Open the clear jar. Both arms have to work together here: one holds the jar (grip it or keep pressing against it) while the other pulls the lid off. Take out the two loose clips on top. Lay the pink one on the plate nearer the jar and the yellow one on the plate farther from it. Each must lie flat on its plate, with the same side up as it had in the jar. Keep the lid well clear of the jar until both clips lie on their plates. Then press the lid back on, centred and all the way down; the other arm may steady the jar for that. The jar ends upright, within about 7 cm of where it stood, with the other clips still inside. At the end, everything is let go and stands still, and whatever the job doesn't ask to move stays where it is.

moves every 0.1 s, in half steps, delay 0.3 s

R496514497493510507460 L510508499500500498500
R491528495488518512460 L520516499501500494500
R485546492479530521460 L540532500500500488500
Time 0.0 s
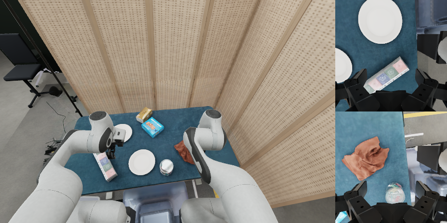C549 R552703344498600498499498400085e552617227 L426704340498600496502497400085e427617224

R481562489472536526462 L559548498500500484500
R480570487470538528476 L577566497499502478500
R479572489468540528488 L586578494499502476500
R483556492475530523500 L567564495499502482500
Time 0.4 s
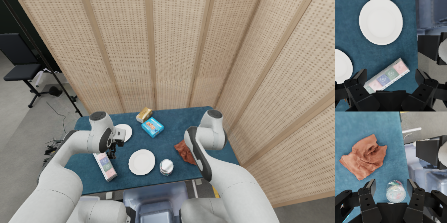C549 R551705343493600495492494401049e552616229 L428705340500600497502497400085e427617224

R483552492475530521500 L567564495499502482500
R483550494477532523500 L571564496499502480500
R484540496479528519500 L563556497499502480500
R485544494479528521500 L569564496497502479500
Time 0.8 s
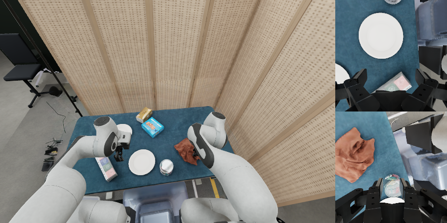C549 R548714341479597485477480405031e553613238 L437713340509600498501498400085e425616226

R483548494477530523500 L571568496497502477500
R483542494479528519500 L563560497499502480500
R483548492477530521500 L565564495499504478500
R481552491475532523500 L570568494499504478500
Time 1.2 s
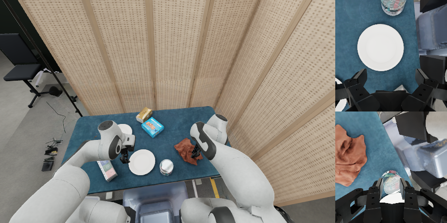C549 R546720341467592480466468412031e554611245 L448721340519598499502498400085e423615230

R483546492479528519500 L559558494499504480500
R485550492477528521500 L564564493497504479500
R483552490477532521500 L567568495497502477500
R483546492479528519500 L557560496499502482500
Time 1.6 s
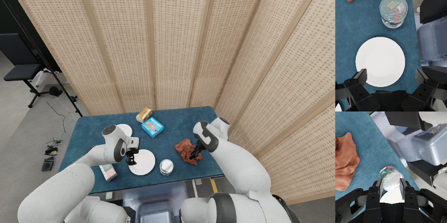C549 R544724340457587477459458419031e555610252 L456727339527596499501499400085e421613235

R483550490479530521500 L559568496499502482500
R481552489477532521500 L563572495499502482500
R485546492479528519500 L553562495498502484500
R485550490479528519500 L553570495498502486500
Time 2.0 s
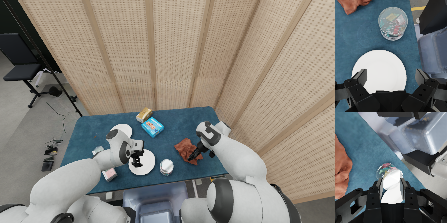C549 R542730339446580475454447429031e556609260 L465734339537593499500499400085e420611244

R483552492477530521500 L557574498498502484500
R483544492481526520500 L550562503500502486500
R481550489479530521500 L552570505500504486500
R477552491476532525500 L557574510500502486500
